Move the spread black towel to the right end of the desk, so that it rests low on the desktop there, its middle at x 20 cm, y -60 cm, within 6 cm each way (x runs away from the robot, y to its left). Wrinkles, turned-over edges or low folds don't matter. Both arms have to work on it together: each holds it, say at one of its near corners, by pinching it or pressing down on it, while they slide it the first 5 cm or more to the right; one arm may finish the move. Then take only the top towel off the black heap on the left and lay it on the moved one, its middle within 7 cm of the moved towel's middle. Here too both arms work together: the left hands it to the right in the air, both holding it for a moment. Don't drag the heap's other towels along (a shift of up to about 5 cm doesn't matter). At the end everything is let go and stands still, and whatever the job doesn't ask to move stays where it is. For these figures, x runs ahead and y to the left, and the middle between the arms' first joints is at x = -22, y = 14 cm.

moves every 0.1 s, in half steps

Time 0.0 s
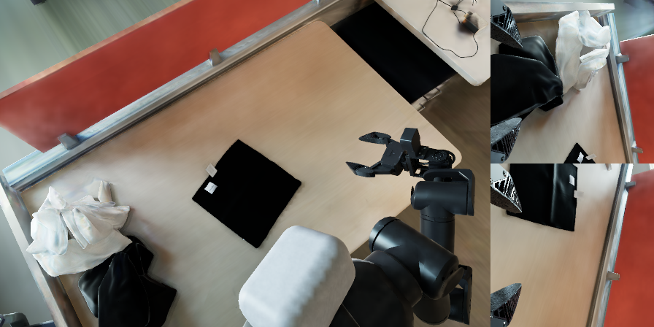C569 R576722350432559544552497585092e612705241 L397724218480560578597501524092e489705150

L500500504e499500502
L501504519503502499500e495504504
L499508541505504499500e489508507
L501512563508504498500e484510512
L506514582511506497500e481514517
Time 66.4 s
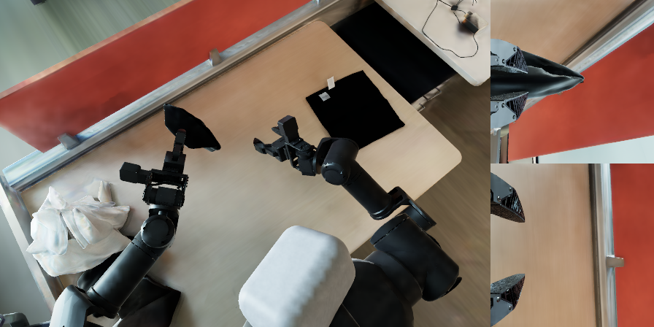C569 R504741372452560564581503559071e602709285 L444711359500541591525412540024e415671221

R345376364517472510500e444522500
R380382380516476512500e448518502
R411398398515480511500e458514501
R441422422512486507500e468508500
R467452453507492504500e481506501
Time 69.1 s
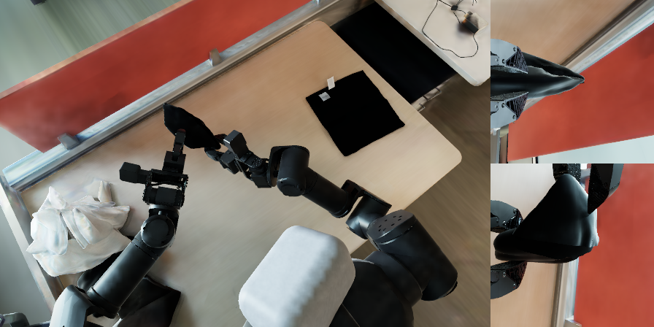C569 R462728361436547561569500572031e579713292 L443711359500541591525412540024e415671221

R500500500500500500469
R500500500500500500469
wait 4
L501498498500500500527
L499496497500500500527
L499496495500500500538
L493496492499498502525
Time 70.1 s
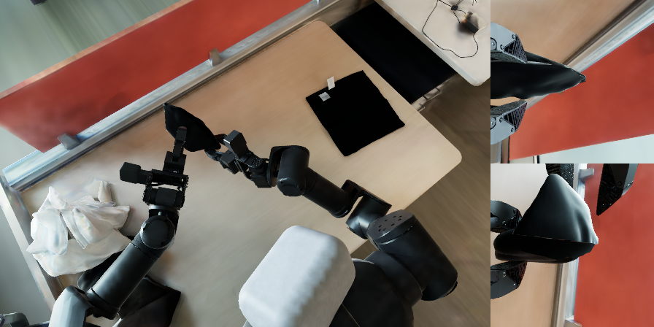C569 R462728361436547561569500572031e579713292 L444711359500541591526412540050e415671220

L495484476499498502523
L496472463500500500514
L494454439500500500509
L493442420
L495434414
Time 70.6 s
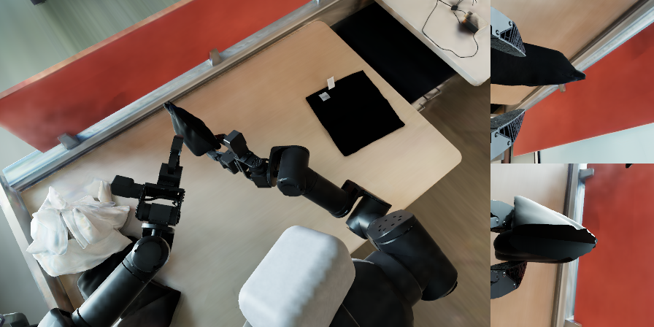C569 R462728361436547561569500572031e579713292 L444701345501542591526412540072e410667209

L495436414
L495460449
L496488484
L496502500
L494502499
L494502499
L494502499
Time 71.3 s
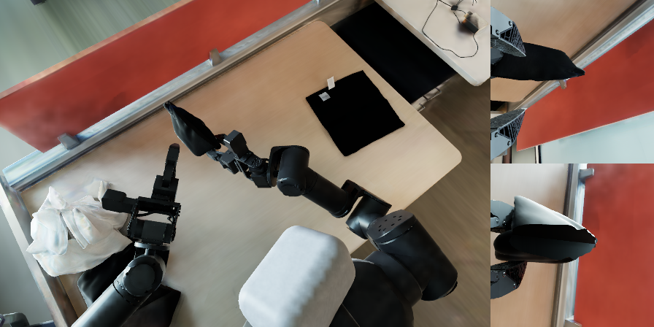C569 R462728361436547561569500572031e579713292 L444694336500541591526412540072e408663200

L496502500
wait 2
R513506517501504498490e504500498
R554524559502516497490e514504487
R616550611504534493490e528506475
R683578648504546489490e542508464
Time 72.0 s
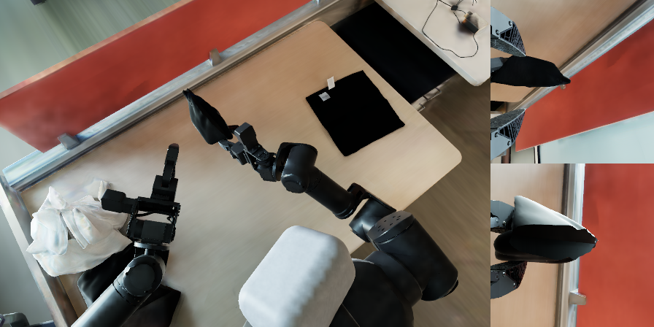C569 R473732373445547569577497564031e581713290 L444694336500542591526412540072e408663200

R747598660507554481490e554508455
R671566597504536486490e535504472
R700568581504536481490e538502467
R790576594509546473490e551500451
R732566563504536477490e542498464
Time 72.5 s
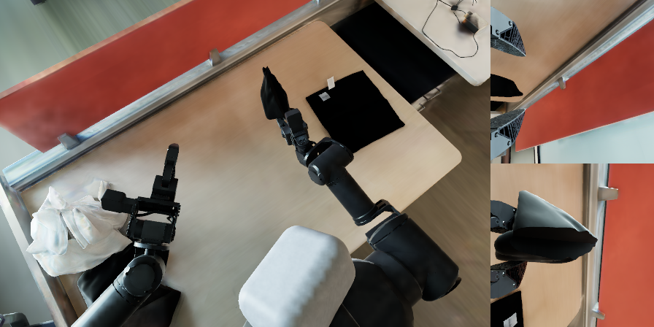C569 R536753404487547587594477526030e593714279 L444694336500542591526412540072e408663200

R732554531503532474490e542494464
R797542527508538466490e550492453
R734540511503530471490e538492467
R704524491502522473490e534490469
R724506484502522469490e538488467
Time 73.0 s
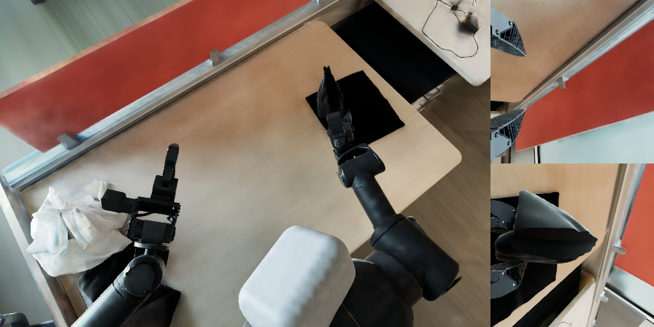C569 R593760408520542589588453502030e602712271 L444694336500542591526412540072e408663200

R735512470498526467490e539486465
R638500478500514479490e524490479
R554500490500506493490e510496490
R513498498
hold
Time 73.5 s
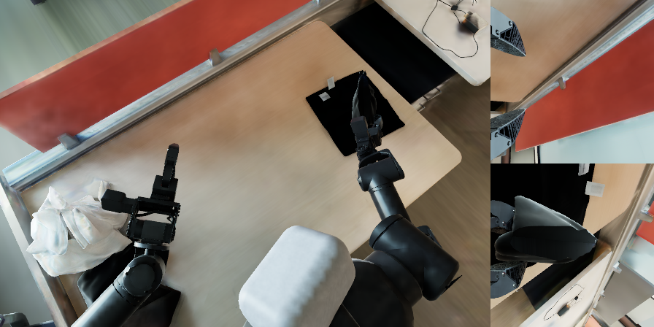C569 R618761404533539586582443495030e607711267 L444694336500542591526412540072e408663200

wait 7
R500512500
R502524501
R500534500
R498534499
R498534499
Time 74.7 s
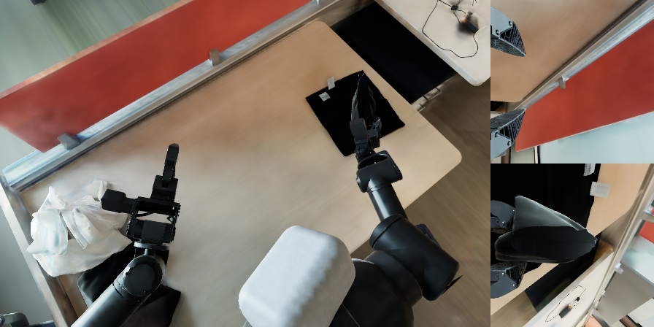C569 R619766405533538586582443494030e606711268 L444694336500542591526412540072e408663200

R499534497
R498524496e504498505
R497512498500498500530e507496504
R497504501500498500530
R499506497498500499526
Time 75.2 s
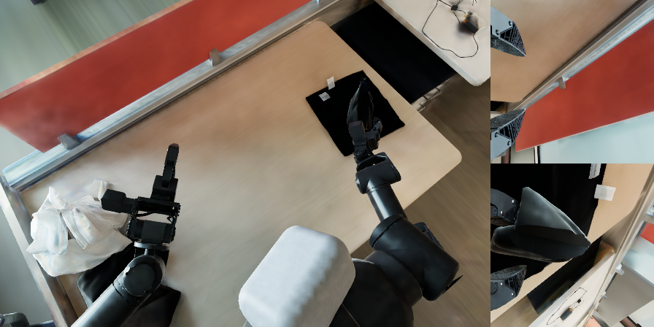C569 R619770405533538586582443494048e606711269 L444694336500542591526412540072e408663200

R499506497498500499511
R497504498
R497504498
hold
hold
